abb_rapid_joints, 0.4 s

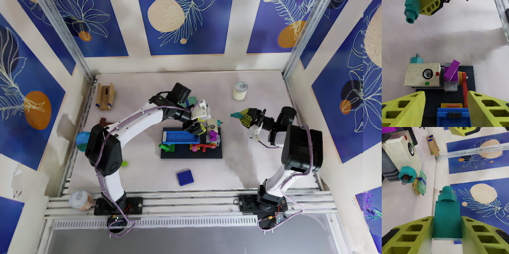R joints -17 98 33 51 -81 -94, 351 -240 156, 43 90 -4, 16 -4 99, 26. L joints -40 105 89 -40 34 41, 292 -62 178, -2 -72 -69, -100 2 1, 44. Camera -169 -15 949, 51 1 -86, -2 -100 -2
T_ROB_R: MoveAbsJ [-17.0,97.9,33.5,51.1,-81.1,-94.1], vmax, fine, tool0;
T_ROB_R: g_MoveTo 25.7;
T_ROB_L: MoveAbsJ [-39.9,105.3,88.9,-40.3,34.5,41.5], vmax, fine, tool0;
T_ROB_L: g_MoveTo 44.1;

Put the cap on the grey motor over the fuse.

T_ROB_R: MoveAbsJ [-17.5,111.4,31.3,71.4,-80.8,-100.7], vmax, fine, tool0;
T_ROB_R: g_MoveTo 0.0;
T_ROB_L: g_MoveTo 44.9;
